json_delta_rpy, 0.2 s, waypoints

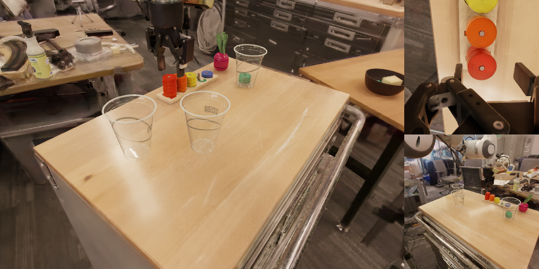R 784 37 80, -1 -1 -100, -100 -3 1, 64. Camera 341 455 348, 49 -62 -62, -77 -64 4

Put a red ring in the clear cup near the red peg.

{"arm": {"position": {"x": 3.8, "y": 1.7, "z": -9.9}, "rotation": {"roll": 0.8, "pitch": -0.5, "yaw": -0.2}}}
